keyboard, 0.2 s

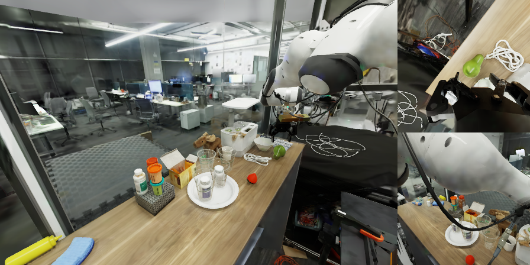R 454 399 811, 0 100 -6, -100 0 5, 82. Camera 488, -2 37 93, 100 4 0

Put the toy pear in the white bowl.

> f8
